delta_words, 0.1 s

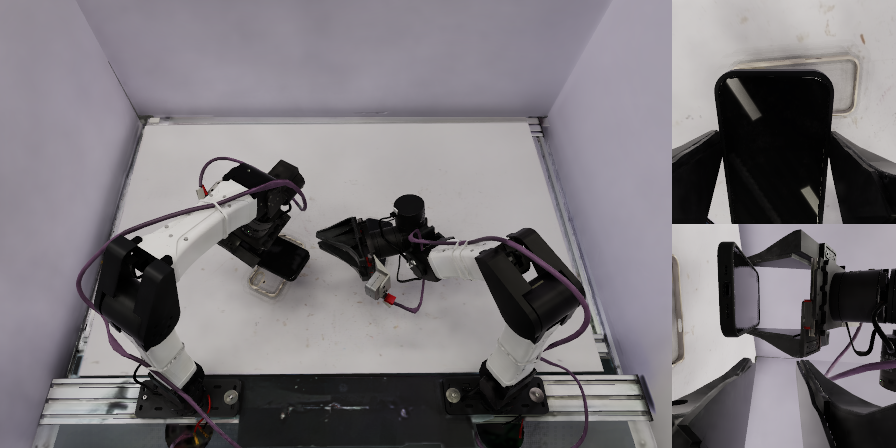R -31 792 433, -97 10 -22, -11 -99 3, 30. L -168 833 450, -35 91 22, 50 -2 87, 75. Camera 966, -1 86 52, 100 1 0

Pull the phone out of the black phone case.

R left 3 down 2 near 2 tipaway 0 L right 1 away 1 tipaway 0 close 40
